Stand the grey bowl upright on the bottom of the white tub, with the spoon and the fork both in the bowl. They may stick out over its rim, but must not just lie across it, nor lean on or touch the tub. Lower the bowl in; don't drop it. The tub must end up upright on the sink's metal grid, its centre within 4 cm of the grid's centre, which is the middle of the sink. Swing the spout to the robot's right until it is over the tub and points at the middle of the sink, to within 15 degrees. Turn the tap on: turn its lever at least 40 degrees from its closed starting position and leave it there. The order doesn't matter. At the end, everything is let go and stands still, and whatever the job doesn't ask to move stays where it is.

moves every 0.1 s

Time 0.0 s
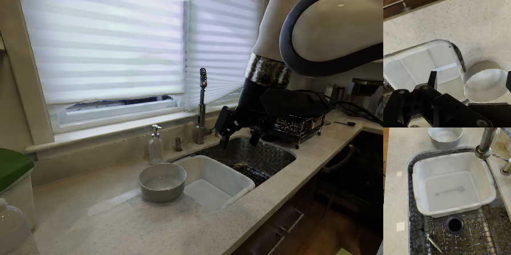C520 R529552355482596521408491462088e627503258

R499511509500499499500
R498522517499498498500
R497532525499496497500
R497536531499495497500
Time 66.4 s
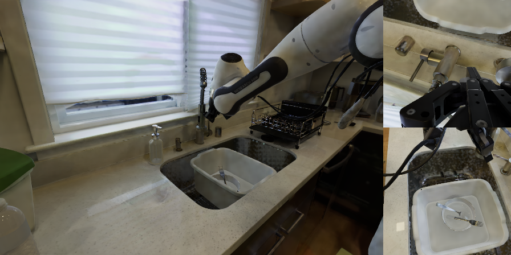C520 R524568462493581558427535441000e587489327

R486495437500505490500
R478497443500505489500
R472498449500505488500
R465499463500505487500
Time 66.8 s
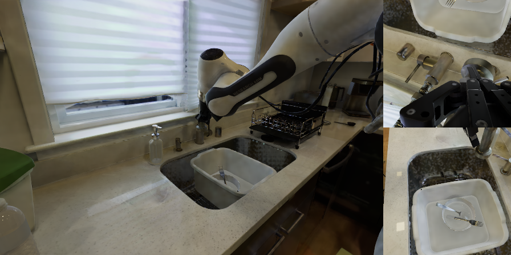C520 R517566448506581558428544446000e586487322

R460498477500506487500
R462499497500507485500
R464503514500507483500
R477508523500505488500
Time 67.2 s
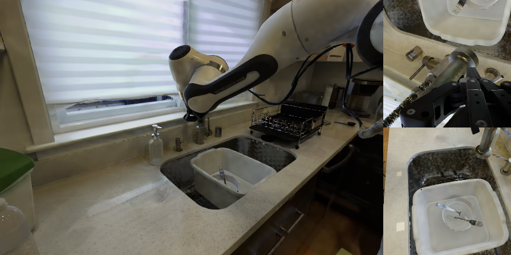C520 R509563446523578559431556453000e580490326

R488511527499502493500
R502510519498500496500
R513506509498499498500
R524503501498498498500
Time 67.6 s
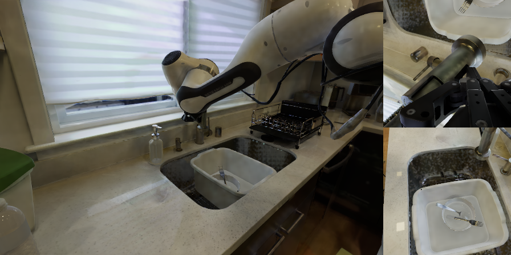C520 R509565453528577558431558456000e576494332

R532501498498497498500
R540502498498496498500
R545503496498495499500
R547504497498494500500
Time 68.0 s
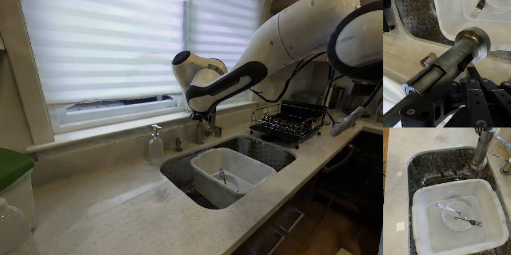C520 R520565457530576557431559458000e578493332

R546505496498494500500
R545505497498494500500
R542506499498494500500
R539506501497493500500
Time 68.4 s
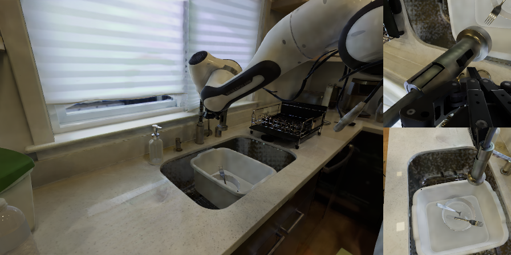C520 R533564462530576558431559458000e583491330

R537506503497494500500
R530506502497494500500
R524506500497494501500
R514507495497494501500
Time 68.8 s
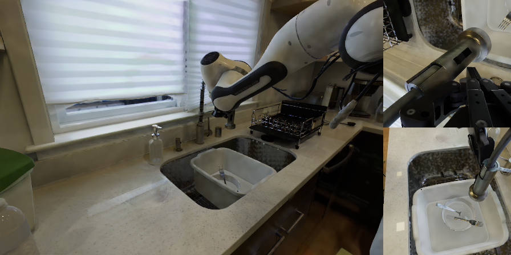C520 R543564467531575558432560458000e585490330

R507507491497494502500
R497506483497494502500
R489506476497495502500
R483501465497495502525
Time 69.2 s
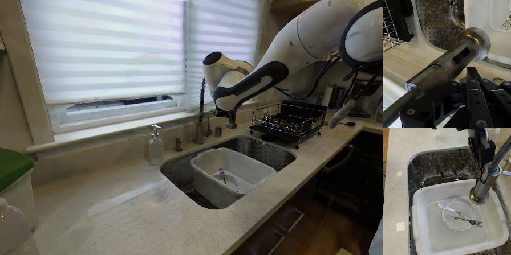C520 R544564468530575558432560458001e585490330

R478496455497495502525
R478489446497496501540
R482485440497497501540
R488481437496497501540
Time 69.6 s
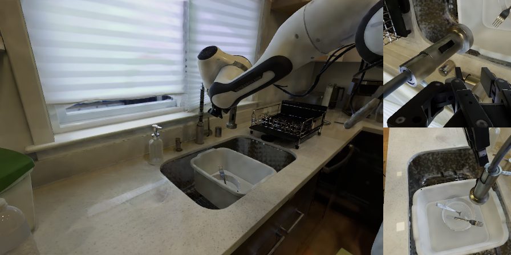C520 R538559460529575559433560457035e586488325

R493479436496497501540
R498488448496498501540
R500498460496497500539
R501507471496497500530
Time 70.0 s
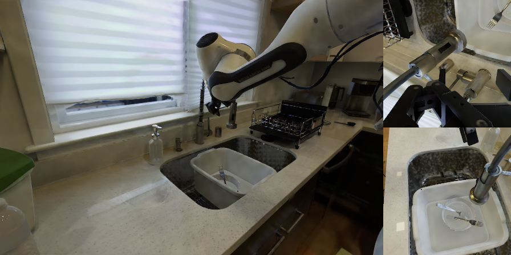C520 R536551451529575560432560457072e589486317

R500512478496497500520
R499513480496497500511
R499511481496497500500
R499508483497497500500
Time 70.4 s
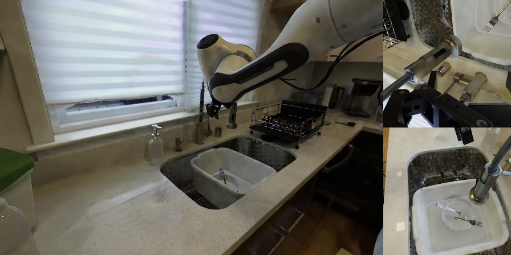C520 R537554448528576558433559456088e590486316

R499504487498497500500
R500502493
R500500498
hold
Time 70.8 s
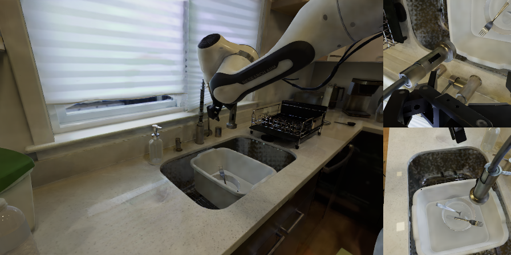C520 R537554444528577557434559453088e591485313

R499501504
R499501505
R499501504
R499501504
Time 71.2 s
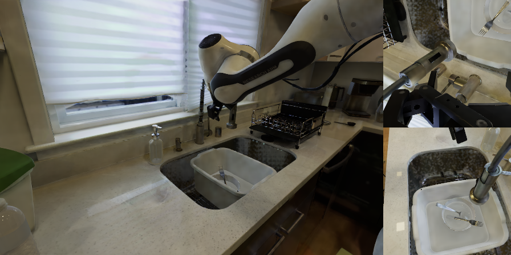C520 R537554445527577558434558453088e591485313

R499501503
R499501502
R499501502
R498501502
R498501502
R499501502
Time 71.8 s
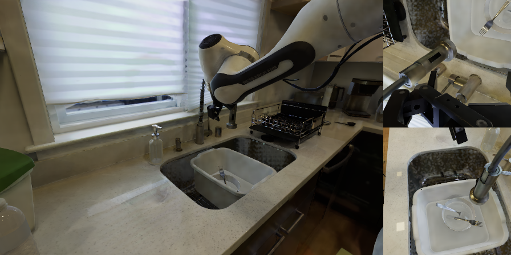C520 R537554445527577558434558453088e591485313

R499500502
R499499502
R499499501
R499498501
R499498501
R500498502
R500499501
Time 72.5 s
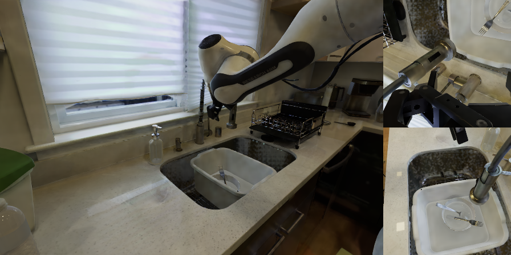C520 R537554445527577558434558453088e591485313

hold
hold
hold
hold
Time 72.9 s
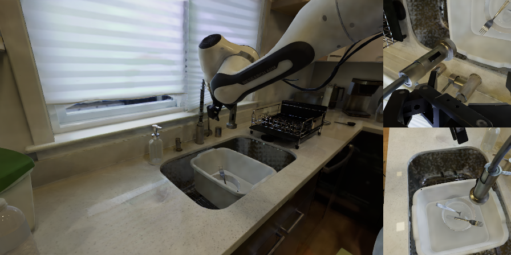C520 R537554445527577558434558453088e591485313

done
